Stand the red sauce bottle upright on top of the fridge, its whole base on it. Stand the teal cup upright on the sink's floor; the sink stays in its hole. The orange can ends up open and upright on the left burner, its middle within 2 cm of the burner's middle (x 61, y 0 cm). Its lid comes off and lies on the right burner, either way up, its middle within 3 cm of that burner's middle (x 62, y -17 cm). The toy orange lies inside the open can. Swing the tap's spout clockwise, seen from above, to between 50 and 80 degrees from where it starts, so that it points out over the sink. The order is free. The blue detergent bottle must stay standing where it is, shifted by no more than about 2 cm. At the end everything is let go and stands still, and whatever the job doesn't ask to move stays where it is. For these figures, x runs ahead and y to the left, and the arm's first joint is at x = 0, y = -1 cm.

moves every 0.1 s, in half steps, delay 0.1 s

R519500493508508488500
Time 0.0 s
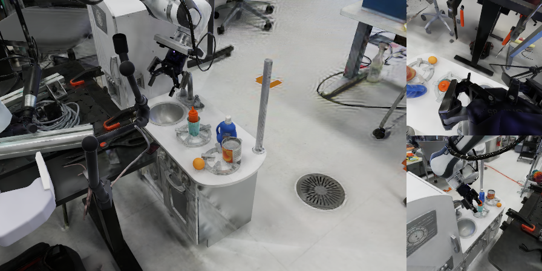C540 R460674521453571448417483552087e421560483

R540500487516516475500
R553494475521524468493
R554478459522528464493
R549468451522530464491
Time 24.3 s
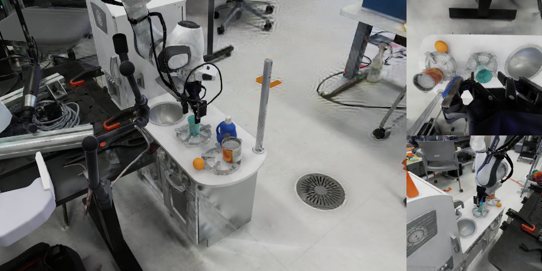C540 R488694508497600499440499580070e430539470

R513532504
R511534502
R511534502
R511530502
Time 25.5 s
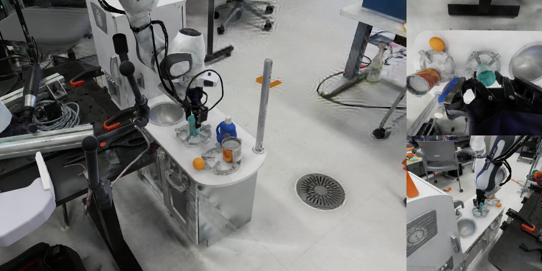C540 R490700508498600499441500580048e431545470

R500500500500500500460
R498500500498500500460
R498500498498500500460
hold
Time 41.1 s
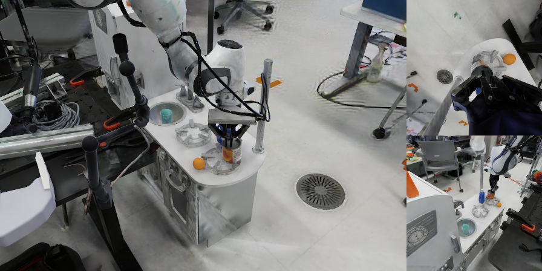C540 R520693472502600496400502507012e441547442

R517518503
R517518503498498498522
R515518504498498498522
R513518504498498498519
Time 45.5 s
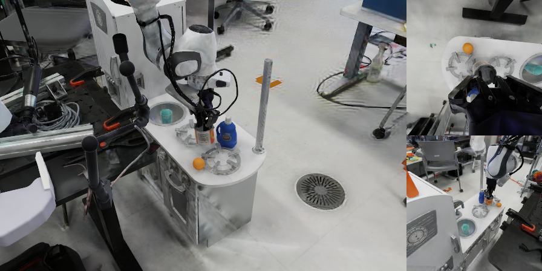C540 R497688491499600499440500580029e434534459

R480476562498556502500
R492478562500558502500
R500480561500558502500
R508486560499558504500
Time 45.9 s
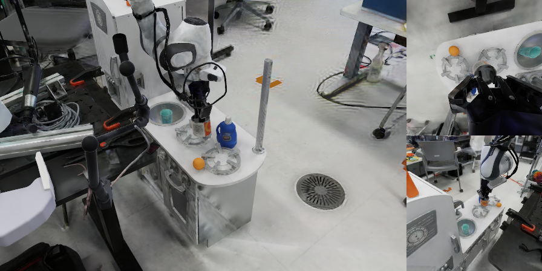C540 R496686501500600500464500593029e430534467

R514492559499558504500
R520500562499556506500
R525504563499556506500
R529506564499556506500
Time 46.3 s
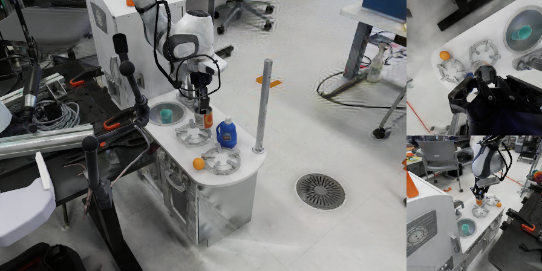C540 R499685510500600500491500600029e428537473

R531508566501558504500
R532508568501558504500
R530508568501556504500
R527512564501556506500
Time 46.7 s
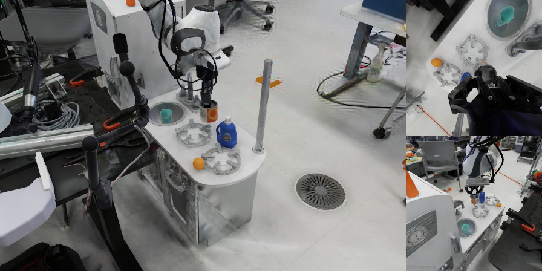C540 R504685519500600500519500598029e426544477

R527514562501556506500
R520530549501542506500
R512542538501528504500
R504542524501516506500
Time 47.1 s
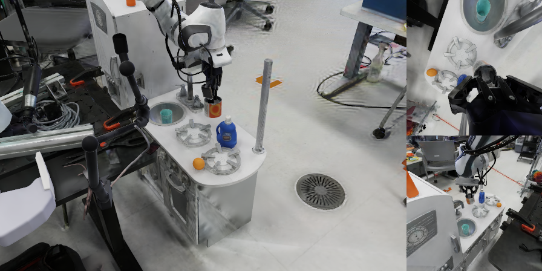C540 R508687527501600500540500592029e425553480

R498542514501510506500
R497536509501506506500
R495530509501504506500
R495524507501504506500
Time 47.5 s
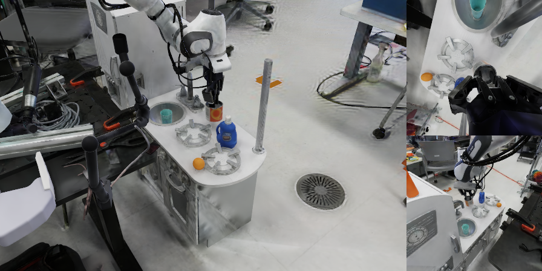C540 R509693528501600500542500591029e424560480

R493520505503504508500
R492518503503504508500
R492518501501504508500
R492518501501506508500
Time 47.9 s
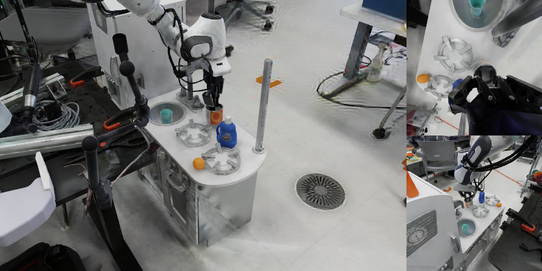C540 R509696528502600500541500591029e424565479

R492516501501506508500
R492510501503504508500
R492506501503504508500
R492500501503504508500
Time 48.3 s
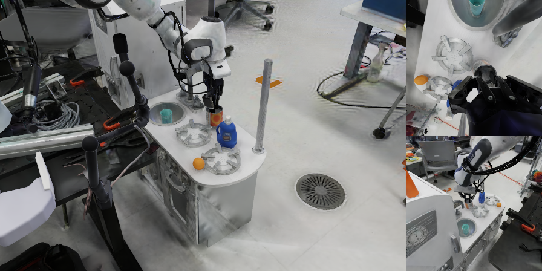C540 R509698528502600500542500591029e424567479

R490498502503504508500
R490498502501504508500
R488498502501504508500
R490498502501504508500
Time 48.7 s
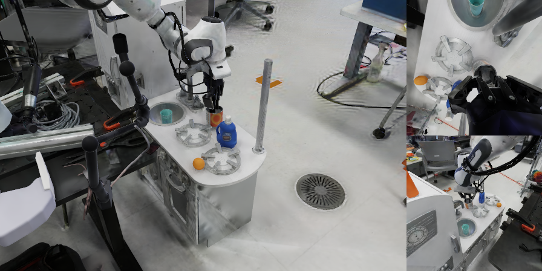C540 R508698528500600500542500591029e424568478

R494500501
hold
hold
hold
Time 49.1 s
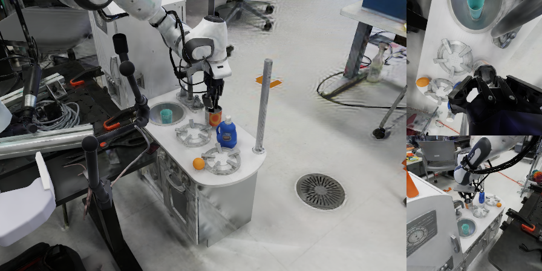C540 R508698529498600500544501590029e424568478

hold
hold
hold
hold
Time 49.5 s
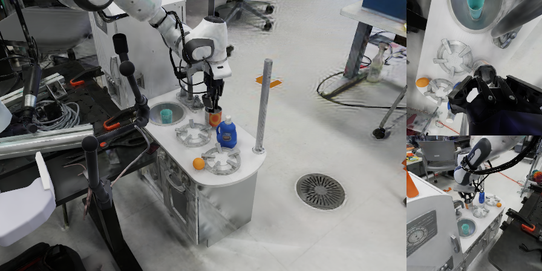C540 R508698528498600500544501590029e424568478

hold
R497500494
R496500488
R493500483
R492498479
R490496475
R488494474
R483492470
R480492467
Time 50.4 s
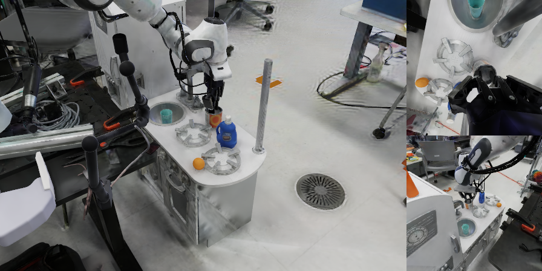C540 R508698528499600501544499590029e424567478

R481490469
R481490471
R487486480
R490482489
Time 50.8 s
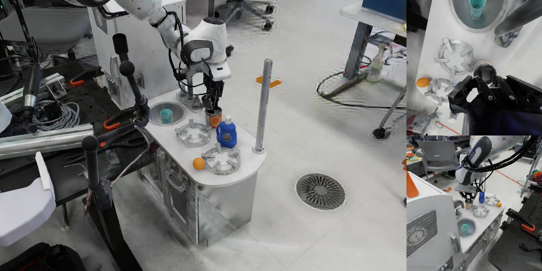C540 R507698526498600501544500590029e424565478

R496468499
R498456502
R496460501
R493466497
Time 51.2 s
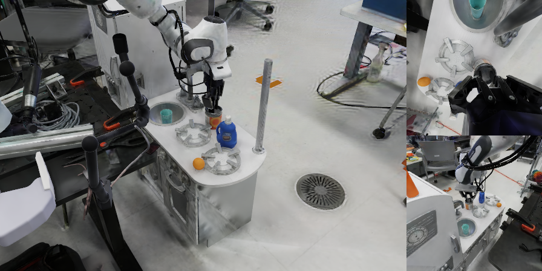C540 R508696527499600502544499590029e425564478

R489476494
R486484490
R486486490
R487486492
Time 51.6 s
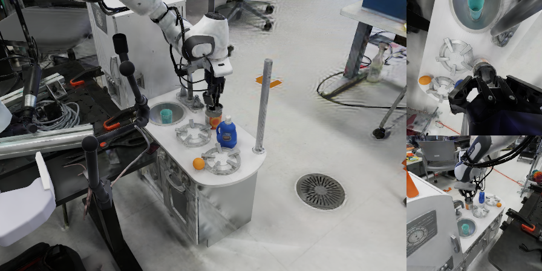C540 R509694527498600502544499590029e425562479

R488486492
R488494490
R489502486
R494508487
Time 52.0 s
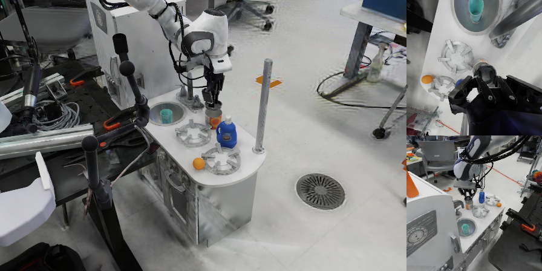C540 R507691528497600501544500590029e425560479

R500510490
R505506495
R508504499
R508502501
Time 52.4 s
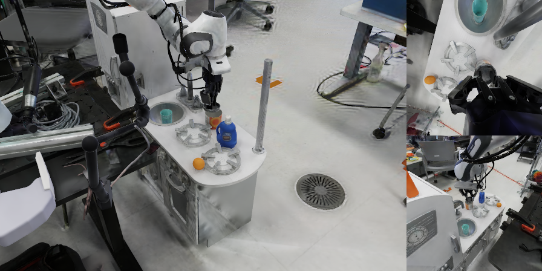C540 R506692526497600500544501590029e425559479

R507502503
R505502503
R505502503
R504502501
R504502501
R503502504
R503502504
R503502504
R502504502
R500504502
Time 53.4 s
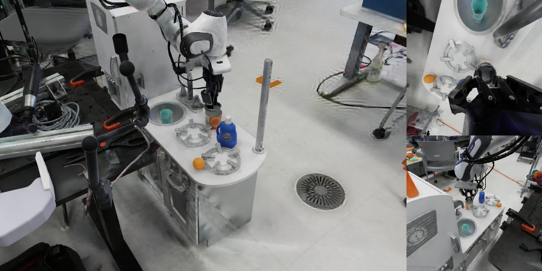C540 R507692526498600500543501590029e425559479

R500504502
R500504500
hold
hold
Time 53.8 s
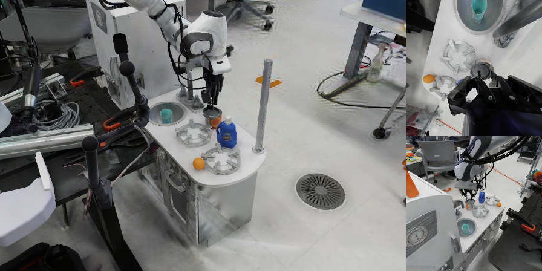C540 R507692526498600500543500590034e425559479

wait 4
R497500494
R496498488
R494498487
R491498483
R489498480
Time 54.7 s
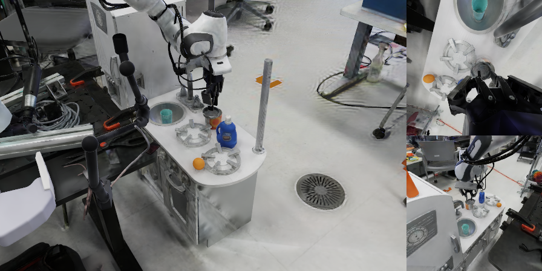C540 R507693526498600500543501590034e425559479

R489496480
R489492484
R488488490
R488486492502500502478
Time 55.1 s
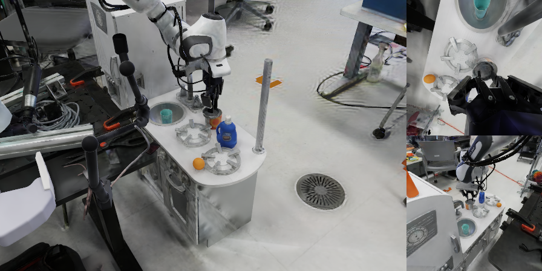C540 R507694524499600499544501590034e425559479

R489486494502500502478
R487488494502498502481
R485492494503498504492
R485498496
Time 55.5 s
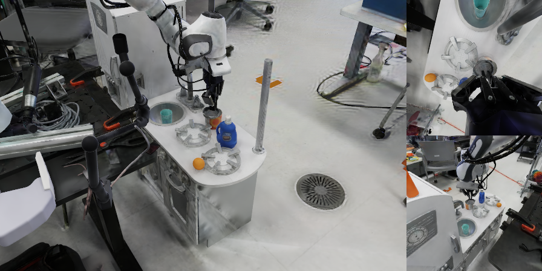C540 R507692523500600500544500590011e425557479

R488504498
R494506501
R500506502
R504504501
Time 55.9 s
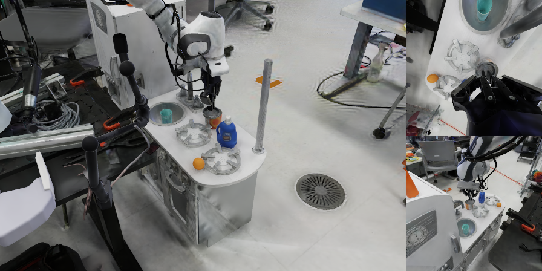C540 R505692523498600500543501590011e425555479

R506502501
R506502501
R505502503
R503502504
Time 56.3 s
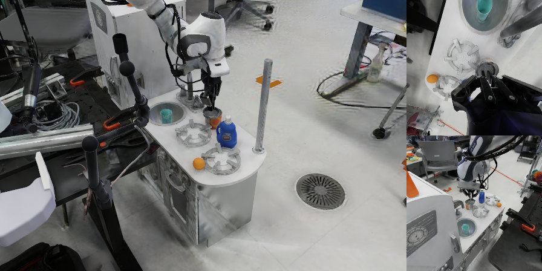C540 R505692523498600501543500590011e425555479

R503502506
R503502504
R503502504
R502502502
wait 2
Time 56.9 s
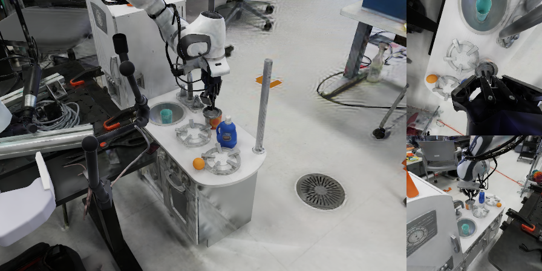C540 R506692523498600501543500590011e425555479

hold
R500504500
R500504500
hold
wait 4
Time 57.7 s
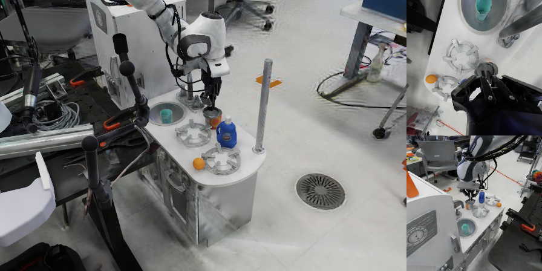C540 R506692523498600501543500590011e425556479

hold
R500508498
R500516498
R500522498
R500524498
R502522498
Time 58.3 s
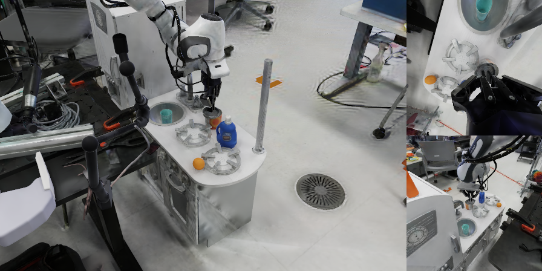C540 R505695523498600501543500590011e425557479

R504520499
R506520499
R506518499
R504512497
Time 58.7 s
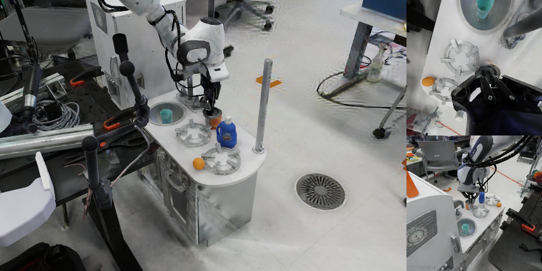C540 R505698523498600501542500591011e425560479

R504508497
R502506498
R501506496
R499506496498502500522
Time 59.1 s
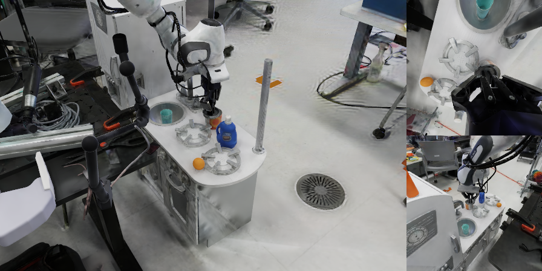C540 R506698524499600501542499591012e425561479

R499504496498502500522
R499506496498502500519
R499504494498502500509
R499504496498502500506
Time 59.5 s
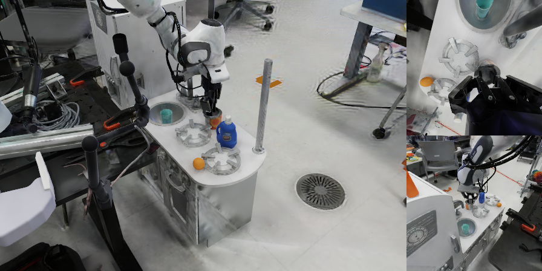C540 R506698524499600501543499590028e425562479

R499504496498502500505
R499504496498502500505
R499504496498500500505
R497504496498500500505
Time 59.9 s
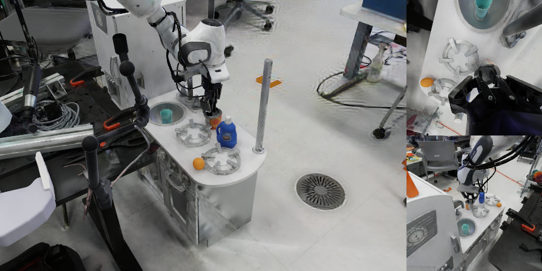C540 R506698524498600501544500590028e425562478

R497504496498500500505
R497504496498500500505
R497504496498500500505
R497504496500498500505
R497504496500498500505
R497504496500498500505
R497504496500498500505
R497504496500498500505
R497504496500498500505
R497504496500498500505
R497504496500498500505
R497504496500498500505
R497504496500498500505
R497504496500498500505
R497504496500498500505
R497490496500498500505
R497474496500498500505
R491468481500488500505
R485460468500478500505
R473460448500462500505
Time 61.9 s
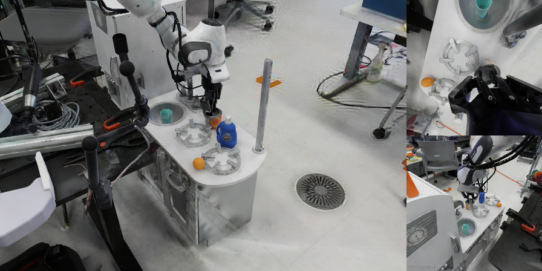C540 R506698523498600501541500591028e425560478

R463460433500452500505
R453460427502444500505
R445460426502442502505
R442460429503440504505
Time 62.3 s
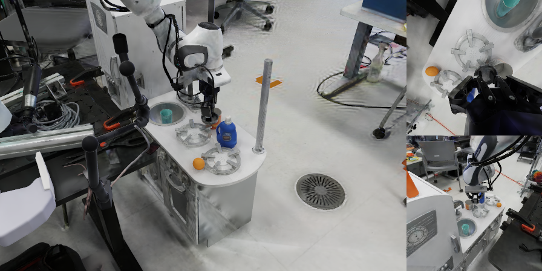C540 R503698512499600498520502598028e427554476

R440460429505438503505
R451458435506438501505
R461452437506438501505
R476450439506438501505
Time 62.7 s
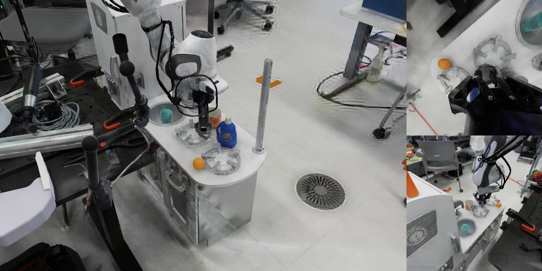C540 R497699499498600497492503600028e430547471

R488448441506438501505
R500450441508438499505
R511452441508438499505
R520456448508438499505
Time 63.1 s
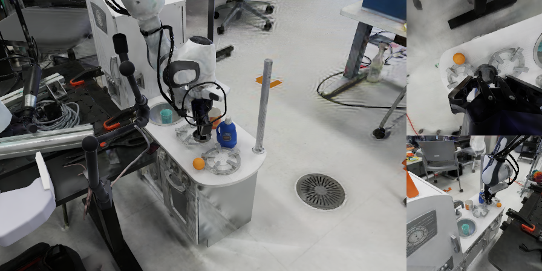C540 R498699487497600496464503593028e434544464

R527458453508438499505
R540462463508438499505
R551468467508438499505
R565474477508438497505
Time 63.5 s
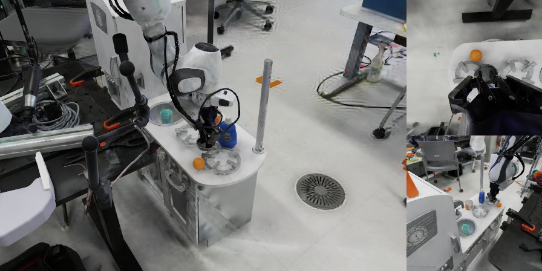C540 R502698477497600496439501579028e438544455

R575484486506440499505
R561488500506456499505
R552504508506464499505
R543514513504470497505
